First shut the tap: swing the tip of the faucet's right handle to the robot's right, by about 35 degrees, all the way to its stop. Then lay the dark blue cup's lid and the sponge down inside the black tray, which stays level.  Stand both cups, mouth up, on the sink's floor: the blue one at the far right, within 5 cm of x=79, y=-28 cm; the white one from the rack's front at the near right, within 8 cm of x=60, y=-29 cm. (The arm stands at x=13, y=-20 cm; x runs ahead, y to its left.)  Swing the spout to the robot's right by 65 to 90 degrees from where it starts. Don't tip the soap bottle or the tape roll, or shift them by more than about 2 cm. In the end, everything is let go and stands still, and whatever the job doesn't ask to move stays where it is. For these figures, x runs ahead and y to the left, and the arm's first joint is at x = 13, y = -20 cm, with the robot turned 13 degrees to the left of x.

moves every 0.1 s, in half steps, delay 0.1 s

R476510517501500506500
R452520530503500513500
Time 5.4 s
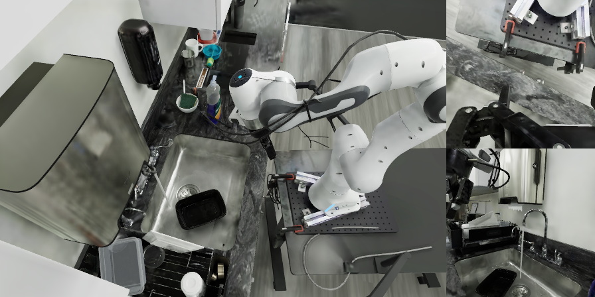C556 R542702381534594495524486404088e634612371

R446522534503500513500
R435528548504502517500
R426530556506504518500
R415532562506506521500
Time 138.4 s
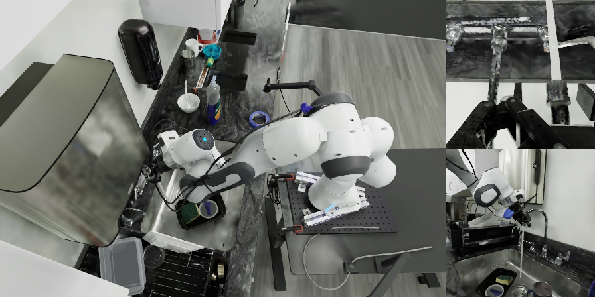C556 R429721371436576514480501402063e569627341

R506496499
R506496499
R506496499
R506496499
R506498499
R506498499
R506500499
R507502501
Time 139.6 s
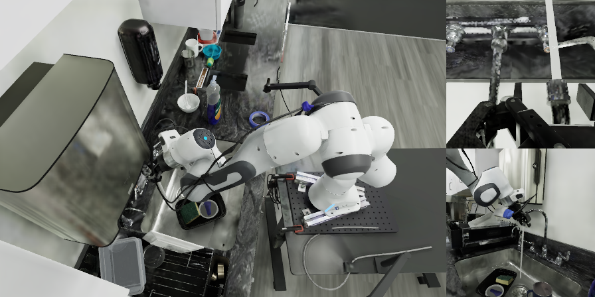C556 R430721371436576513479500402063e570626342

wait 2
R503500515
R507500532
R519500546
R531498554
R543496564
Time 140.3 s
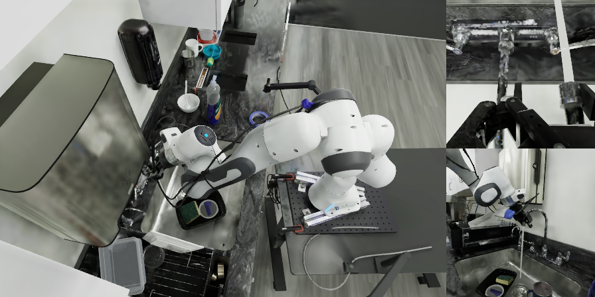C556 R432721375437577513480500402063e571625345

R552494582
R546494576
R542492591503502505500
R534492600505504507500
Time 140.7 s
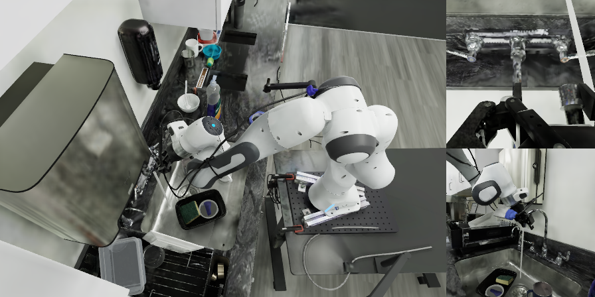C556 R438721383438578511482499402063e574621352

R525492590505504507500
R518492598505504507500
R512492603505504507500
R506492588505504507500
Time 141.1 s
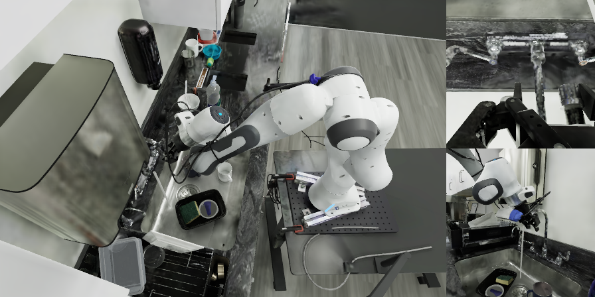C556 R442721394438577511482499402063e575619359

R497494596503506505500
R487494598503506505500
R481496583503504505500
R474498579
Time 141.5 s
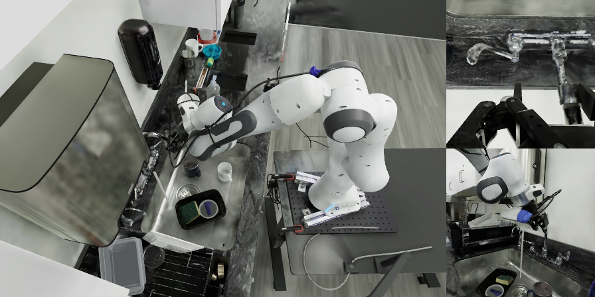C556 R444720406437576512481500402063e575619364

R467502579
R461508579
R454512581
R460514565
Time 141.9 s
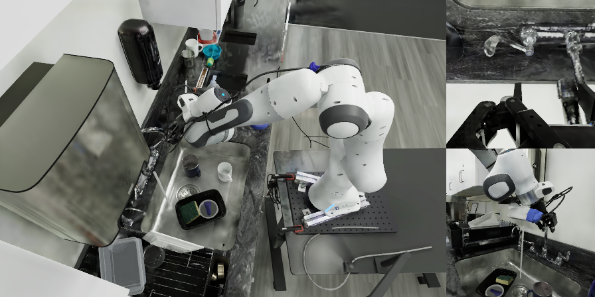C556 R442719414436576511482499402063e574619366

R466516547
R470516517
R474514494
R492496488
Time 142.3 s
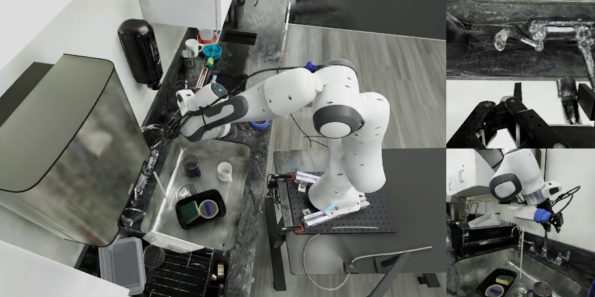C556 R440718416436576512482500402063e572620367

R510480488
R539450490502506501500
R569424492500506500500
R581420489499506502500
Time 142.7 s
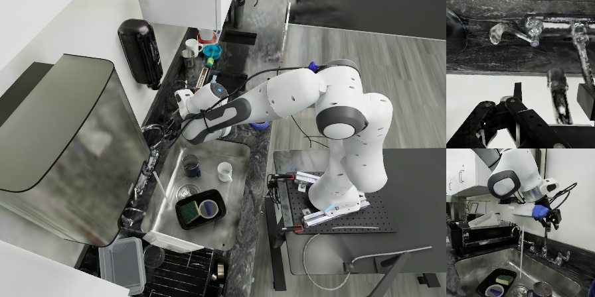C556 R441712415436576513482502402063e577618367

R584426483496504502500
R564458482494504501500
R541482487494504501500
R520500491494504501500
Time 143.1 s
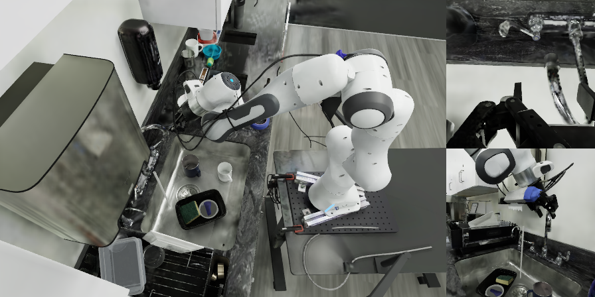C556 R450702413436575513481502402063e589613369

R507506498
R499506502
R495504503
R495502503
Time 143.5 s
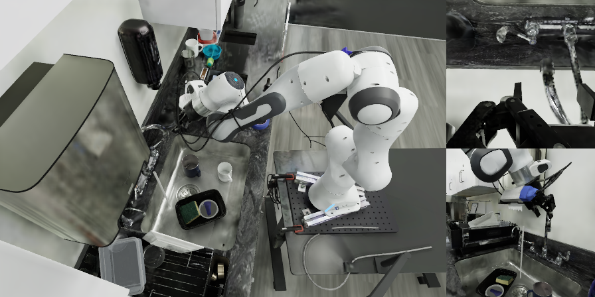C556 R452703412436576512481500402063e592612370

R495500506
R495500506
R495500506
R493502505
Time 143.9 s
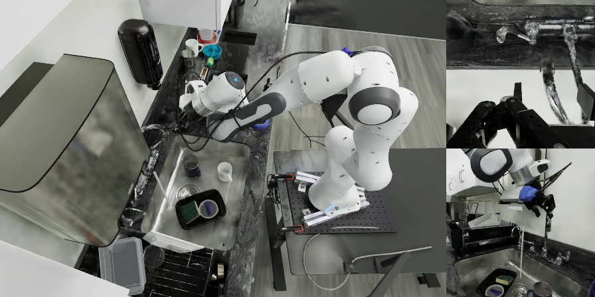C556 R452703412436576512480499402063e592612370

R495502503
R493500502
R493498502
R493496502
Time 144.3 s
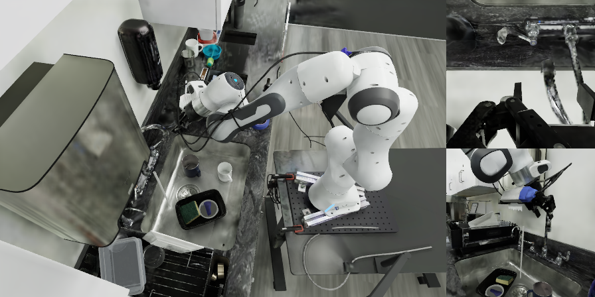C556 R452703412436576513480500402063e591612370

R496498502
hold
hold
hold
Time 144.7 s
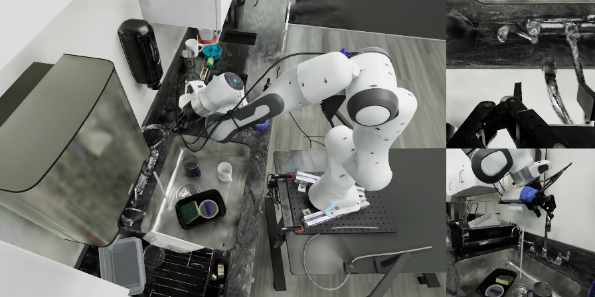C556 R451703413436575514479500402063e591612369

hold
hold
hold
hold
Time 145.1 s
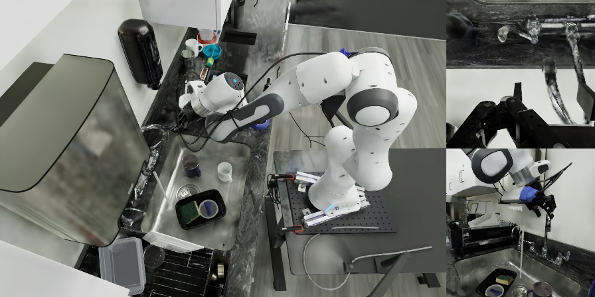C556 R451703413436575514479500402063e591612369

hold
hold
hold
hold
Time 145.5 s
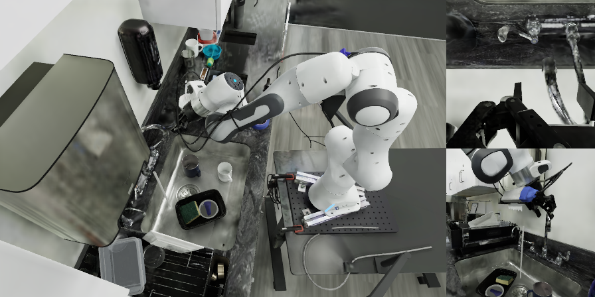C556 R451703413436575514479500402063e591612369

hold
hold
hold
hold
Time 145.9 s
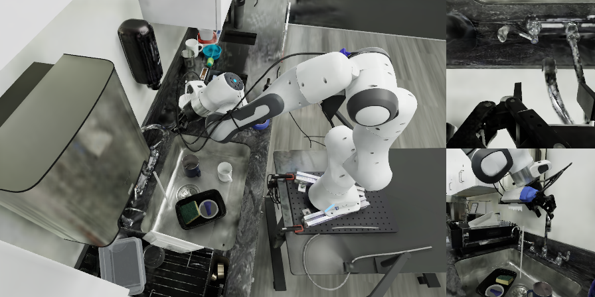C556 R451703413436575514479500402063e591612369

done
